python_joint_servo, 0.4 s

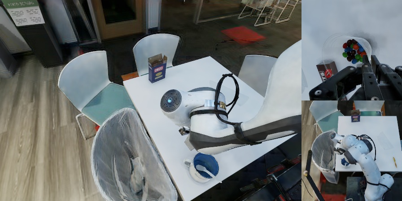R joints 40 41 -8 -109 -27 127 52, 504 211 74, 0 -53 -85, -1 85 -53, 9. Camera 286 562 672, 59 -29 -76, -43 -90 2
arm.servo_j([0.705, 0.708, -0.143, -1.895, -0.474, 2.218, 0.906])
arm.gripper.move(0.009)

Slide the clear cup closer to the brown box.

arm.servo_j([0.710, 0.714, -0.148, -1.891, -0.473, 2.218, 0.907])
